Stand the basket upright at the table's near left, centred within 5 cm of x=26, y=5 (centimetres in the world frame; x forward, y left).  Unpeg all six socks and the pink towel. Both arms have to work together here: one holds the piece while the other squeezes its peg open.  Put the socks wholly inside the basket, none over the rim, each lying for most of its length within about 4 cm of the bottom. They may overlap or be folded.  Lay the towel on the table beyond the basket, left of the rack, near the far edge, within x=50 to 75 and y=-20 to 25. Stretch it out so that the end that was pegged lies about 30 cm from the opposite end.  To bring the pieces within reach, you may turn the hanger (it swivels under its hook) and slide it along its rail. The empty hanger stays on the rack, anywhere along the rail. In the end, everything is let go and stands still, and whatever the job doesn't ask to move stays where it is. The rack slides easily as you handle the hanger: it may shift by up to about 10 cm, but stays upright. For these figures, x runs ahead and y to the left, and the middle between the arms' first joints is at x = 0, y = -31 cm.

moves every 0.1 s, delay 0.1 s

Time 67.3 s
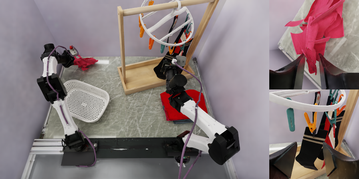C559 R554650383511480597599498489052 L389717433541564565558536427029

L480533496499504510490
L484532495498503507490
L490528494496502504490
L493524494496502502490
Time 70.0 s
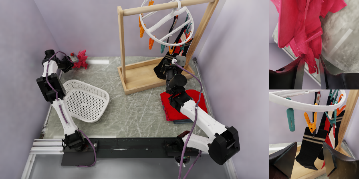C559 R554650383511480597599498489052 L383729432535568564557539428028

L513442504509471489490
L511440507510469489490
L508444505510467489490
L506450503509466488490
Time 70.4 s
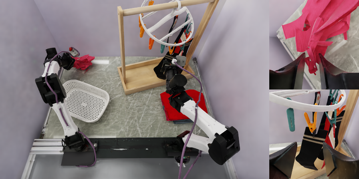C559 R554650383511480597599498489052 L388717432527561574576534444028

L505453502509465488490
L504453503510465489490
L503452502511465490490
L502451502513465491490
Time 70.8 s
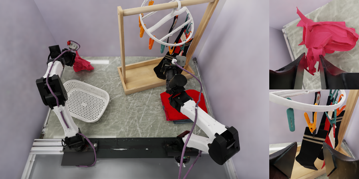C559 R554650383511480597599498489052 L392709432514556582590528466028

L500451502514464492490
L499451502515464494490
L498452502516464495490
L497453501518464497490
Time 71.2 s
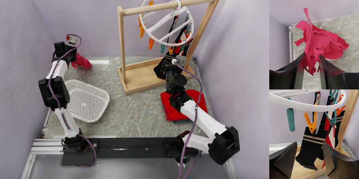C559 R554650383511480597599498489052 L395699434495549587597522493028

L495453500519463498490
L493452499520463499490
L492450499521462500490
L491446499523462501490
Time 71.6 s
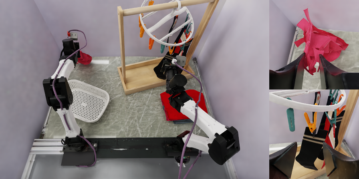C559 R554650383511480597599498489052 L399692437473541587596519520028

L490442501524462502490
L490444502525462502490
L490455501523462501490
L491467498520463501490
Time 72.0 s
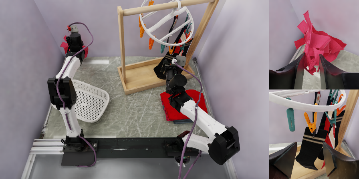C559 R554650383511480597599498489052 L401679439449525583586515548028

L492472496518464500490
L492475493515470500490
L492478490512475500490
L491486487508481500490
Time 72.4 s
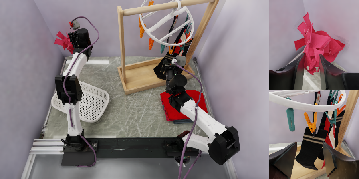C559 R554650383511480597599498489052 L401670443428512568569506572028

L492492487505486500490
L494497489503490500490
L496499492502492500490
L497499493502493500490
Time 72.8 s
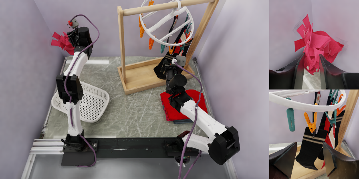C559 R554650383511480597599498489052 L400668441422509562563503578028

L498499493502494499490
L499499494502495499490
L500498496502496500490
L500498497
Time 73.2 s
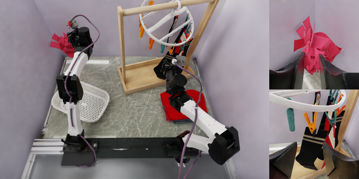C559 R554650383511480597599498489052 L399668440420508559559502580028

hold
hold
hold
hold
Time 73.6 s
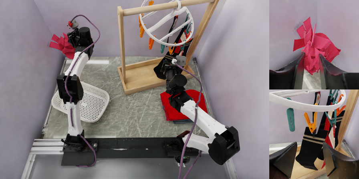C559 R554650383511480597599498489052 L399667439418508557558502582028

hold
hold
hold
hold
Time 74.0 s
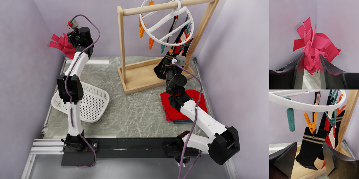C559 R554650383511480597599498489052 L399667439418507557558501582028

hold
L503498492498505499490
L507495484497509498490
L514487463493517495490
L521470445493525492490
L527454432494531490490
L530450428495533488490
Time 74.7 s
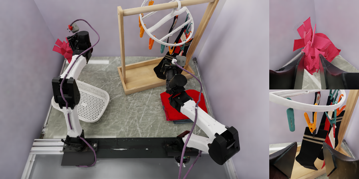C559 R554650383511480597599498489052 L402669430428516567569508572028

L532465432492535489490
L534488438487537491490
L532510443482538494490
L532518446480539496490
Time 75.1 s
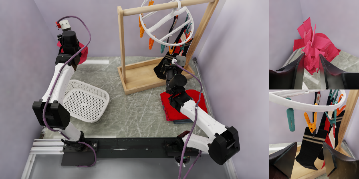C559 R554650383511480597599498489052 L410649411451519585586500550028

R499503494 L533518447480540499490
R499506488 L535515448482542500490
R497513474500499500500 L536515447484543501490
R495522461499498499500 L537516447484543501490
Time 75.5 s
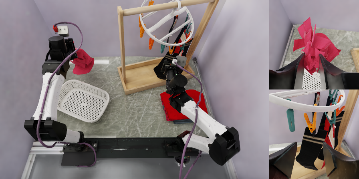C559 R554650381511479597599499489052 L418649395485534593599503514028

R491534457498489499500 L538516446485543501490
R490539459499482498500 L539514446485544501490
R487548464498472498500 L540509446487544501490
R477556468497462497500 L542501446490544501490
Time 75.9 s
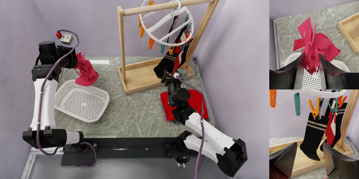C559 R553655370504478598600500496052 L424653383514546588598504483028

R470561470495456497506 L549502450491544501490
R464564469494451496506 L553505453490544501490
R459561466494449497506 L558509460489543501490
R457561464493449497500 L563512465489542502490
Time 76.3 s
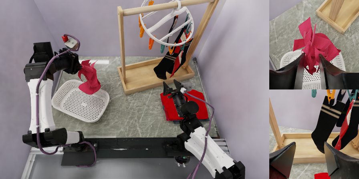C559 R552670359470477593595499530057 L435651370545553572583505444028

R460547466494456499500 L569513469490541502490
R465528469498463500500 L570512471491539503490
R474511476501474501500 L566510475492536503490
R482506484501483501500 L561509478493533503490
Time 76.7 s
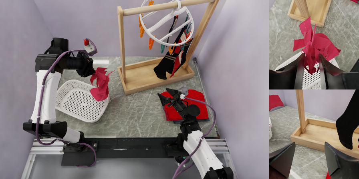C559 R545683354442484580581500559059 L453654365563560549559504419028

R490505490500491501500 L545507481493525501490
R494506494499495501500 L532505482494519500490
R497509497498497500500 L516502483495511499490
R498509498497498500500 L509499484496508498490
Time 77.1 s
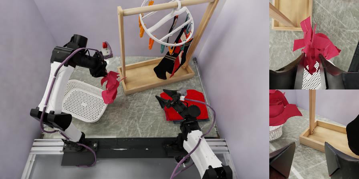C559 R541683350432481571572498569059 L469657363570566528534503406028

R499509499 L506498485496506497490
R500506500 L505498487496505497490
R500505501 L505499488496504497490
R500503501 L505499488496504497490
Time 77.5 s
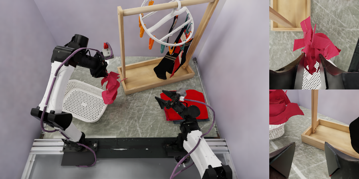C559 R540684349430482569571500571059 L470657362570566526532503405028

L505500489496503497490
L504499492497503498490
L503500495
L501500497
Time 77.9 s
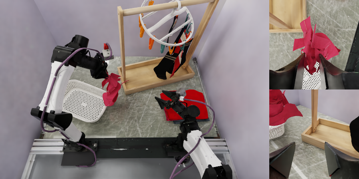C559 R540685349430483570571500571059 L471657360572565522529499404028

hold
hold
hold
hold
hold
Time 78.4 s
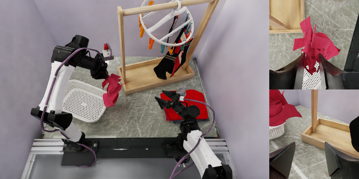C559 R540685349430483570571500571059 L471657359573565521528498404028

hold
hold
hold
R494501497500502500500 L501499505501498499490
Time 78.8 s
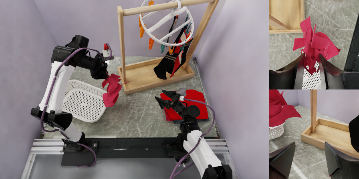C559 R541685350431483570571500570059 L471657359573565521528498404028

R487503494499503499500 L503498509501497498490
R471506486498506498500 L507496518502495495490
R462510483497510496500 L511494526503493493490
R457514486496515495500 L514494533503492491490
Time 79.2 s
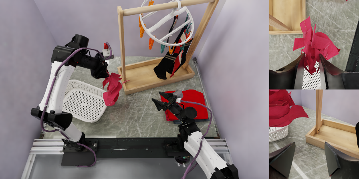C559 R533685345429483568569502572059 L472656361574564523530500405028

R463513495497522494500 L516494536502491490490
R467509507499528495509 L516495536502491490490
R467494511503530500509 L516495534502491489490
R462473512508529508514 L513496527501493491490
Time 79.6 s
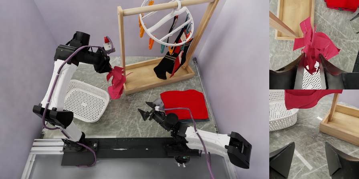C559 R516698337429499571571499571061 L475654369576558530536501407028

R457460511510526514508 L511496521501494492490
R457459509509523516512 L508496515500496495490
R457461506507520517507 L506498509500497496490
R467467504505516514508 L504500506499498497490
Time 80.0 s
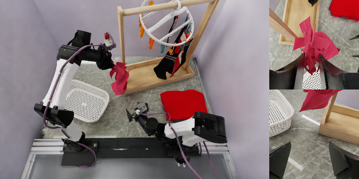C559 R499701338447499585584490553078 L478653375578552535540501409028

R476475502503512511500 L502499505499498498490
R489479502503508509500 L502500504
R494482501502504507500 L502500504
R495485499502501505500 L501500504
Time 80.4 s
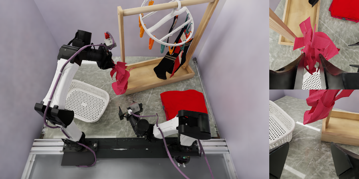C559 R493697339458493590591495542083 L478653375578552535541500409028

R494485498502500504500 L501499503
R493486498502499504500
R492486497502498504500
R492488497501498504500
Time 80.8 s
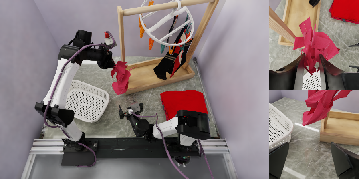C559 R494696339460492591592495540083 L478653376578551536542499409028

R494492498
R496496499
R498499499
hold
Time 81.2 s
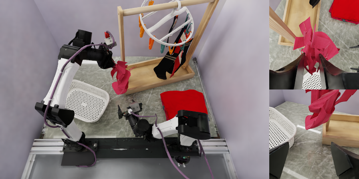C559 R492693339460490591591498540083 L478653376578551536542499409028

hold
R498502504497500505500
R496504507495500510500
R492509516488501522496
R488515524482501532500
R486519531478502539493
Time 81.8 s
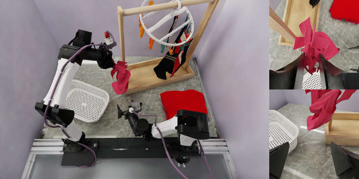C559 R491693339460490591591505541083 L478653376578551536542499409028

R484521532476501542495
R482520530478499539495
R482518530480499534500
R482515531485498525500
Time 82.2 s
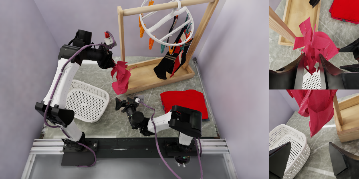C559 R487698351468494594582549531075 L478653376578551536542499409028

R483512531489498517500
R484511532492498509500
R485510532495498504500
R487510532496498501500
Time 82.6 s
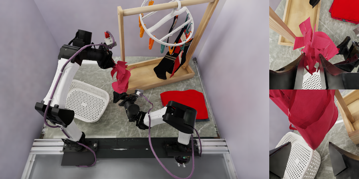C559 R483699359469496595572565526075 L478653376578551536542499409028

R488511530497498500500
R492512523497498499500
R494511517497498499500
R497510510497499499500
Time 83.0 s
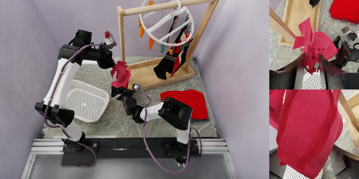C559 R479699369469497595570567526075 L478653376578551536542499409028

R498509506497499499500
R500509505
R501510504
R502509505
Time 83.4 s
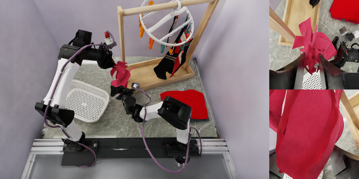C559 R478699370467497594570566526075 L478653376578551536542499409028

R502509505
R502508504
R501506503
R500502500
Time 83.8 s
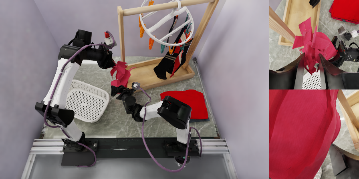C559 R478701371467499595571566525075 L478653376578551536542499409028

hold
hold
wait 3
R500499500500500500494
R500499500500500500494
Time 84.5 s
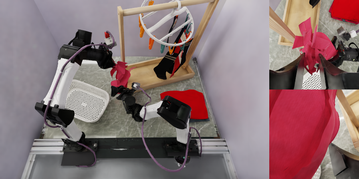C559 R478702371467500594571567524074 L478653376578551536542499409028

R500499500500500500488
R500498500501500500488
R500498500501500500488
R500498500500500500488
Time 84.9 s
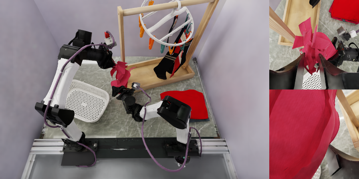C559 R478702371467500594571566524061 L478653376578551536542499409028

R500498500500500501488
R500498500500500501488
R500498500500500501488
R500498500501500500488
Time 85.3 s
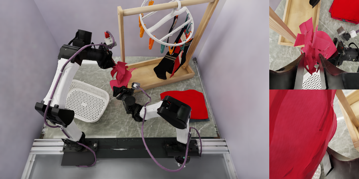C559 R478702371467500594571566524044 L478653376578551536542499409028

R500498500501500500488
R500499500500500501488
R500498500500500501488
R500499500500500501494
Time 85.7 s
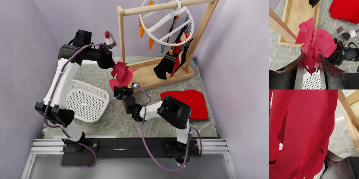C559 R478702371467500595570567524033 L478653376578552535542498409028

R499499499501500500488 L500499502
R499499498501500500488 L500499503
R499499498501500500494 L500499503
R499501498500499499488 L500499503
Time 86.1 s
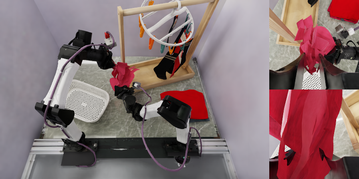C559 R479701372468500595570567523030 L478653375578552534542497409028

R498502498500499499494 L500499503
R498502498500499499494 L500499503
R499502498500499499494 L500499503
R499502498500499499504 L500499503
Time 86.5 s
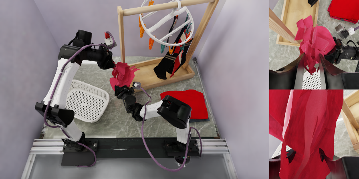C559 R479701372469499595570568524029 L479653375578552534542497409028

R499502498 L500499503
R499502498 L500499503
R499502498 L500499503
R499502498 L499499503
R499503498 L499499503
R499502498 L499499502
R499502498 L499499502
R499503498
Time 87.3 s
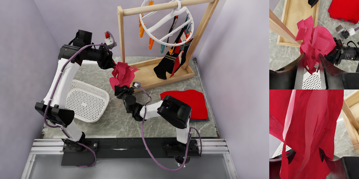C559 R479701372469499595570568524029 L479653376578551535542498409028

R499502498
R499502498
R499502498
R500502499 L499502498
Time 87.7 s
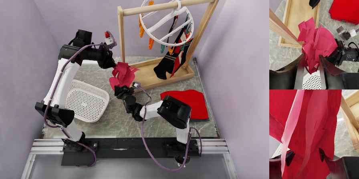C559 R479701372468499595570568524029 L479652377579551536542499409028

R500502500 L499502497
R500502500 L499503497
R500502500 L499503496
R500502500 L499503496
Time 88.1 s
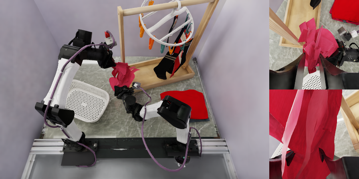C559 R479701372468499595570567524029 L479652377578550536542500409028

R500502500 L499502496
R500502500 L499503496
R500502500 L499502496
L499502496
L500502496
L500501496
R502503500500500496500 L497500495
R503504500501500493500 L495499494
R504505500502500488500 L492498492500501499490
R506506500503499485500 L491496490
R507506500504499481500 L487495490
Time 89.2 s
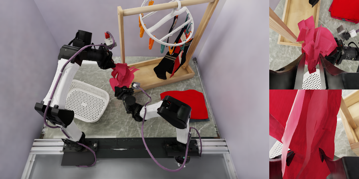C559 R479702371468500595574562525029 L478653375578552535542499409028

R508504500504499479500 L487493489501502498490
R510502501505499476500 L487493490502503497490
R511501500506499474500 L487492489502504496490
R512500501508498471500 L486492487503504496490
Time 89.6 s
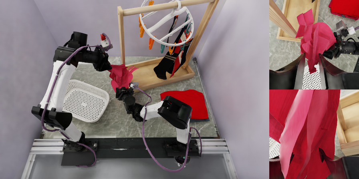C559 R481705371468504595585546527029 L473654372577554536544497410028

R512499501509498469500 L485491487504505496490
R512497501510498467500 L485493487504505497490
R513496501511498466500 L484493489505505497490
R515496501511499464500 L483495491506505497490
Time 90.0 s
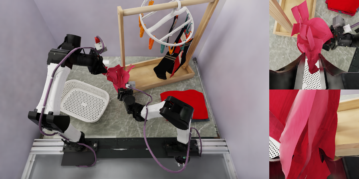C559 R483706371467506594592524531029 L468654367577554534543495410028

R515495501512499463500 L482496492507504497490
R515493501513499462500 L481497493507504498490
R515490501513499463500 L482498492507505498490
R517486502514500465504 L484501490505506498490
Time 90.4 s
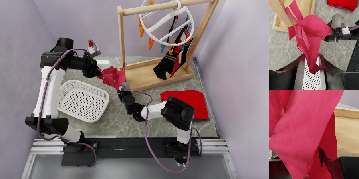C559 R486707371465509593593490535027 L461655363577554534543495410028

R517482503515501467500 L484506489504506499490
R519479504515502471504 L486508486501506498490
R520478506515503473504 L487508484500506498490
R521477506514504476500 L489507484500506498490
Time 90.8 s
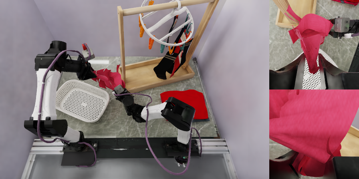C559 R487707370462511592581455538021 L455657361576554535542500409028

R520475506514504478504 L491507484499506497490
R519475506512504482500 L494507485499506497490
R518476506511505485500 L495506486499505496490
R516478506508505492504 L499503490499504496490
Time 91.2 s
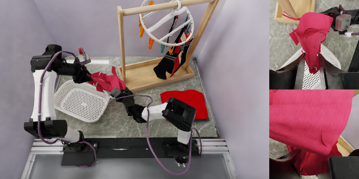C559 R490705370461511592562429534018 L449660358575556533540501408028

R514480505506506497500 L502500492499504495490
R513483505504506502500 L505497495499503495490
R513484505503506504500 L506497495498503494490
R512484505503506505500 L506497496498502494490
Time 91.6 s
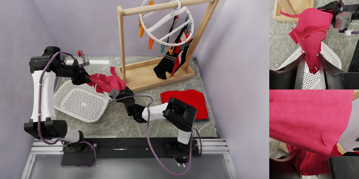C559 R490703370461511592555423532018 L447661356575557533538502408028

R512484505503507505500 L506497496498502494490
R511484505503507506500 L506497497498502494490
R510487505502506505500 L505498497498501495490
R508492505501505504500 L504499498498501497490
